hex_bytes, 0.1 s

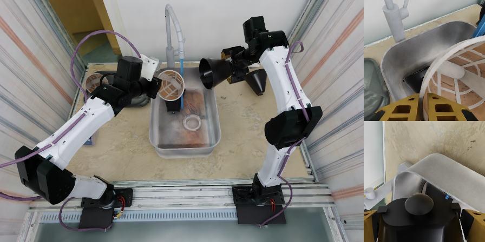R 178 570 565, -35 84 41, 26 51 -82, 76. L -99 562 495, 40 56 72, 88 -2 -47, 2. Camera 849, -1 87 49, 100 1 0

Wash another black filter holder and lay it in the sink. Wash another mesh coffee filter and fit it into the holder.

7388118C37C2774826A0C7B17F077C7ED7AD801FFF
